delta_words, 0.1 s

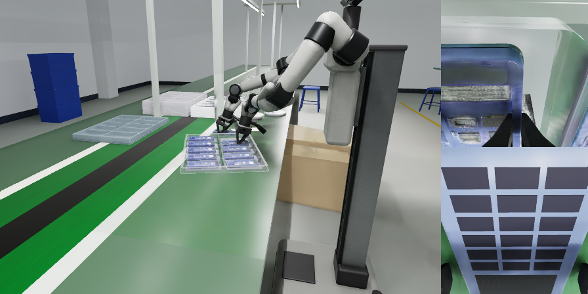R 9 464 1643, -29 95 11, -36 0 -93, 78. L 90 454 1411, -26 97 -1, 7 0 -100, 5. Camera 477, 0 32 95, 100 0 0

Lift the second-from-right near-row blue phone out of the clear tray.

R up 3 away 2 tipaway 0 open 1 L right 0 close 5
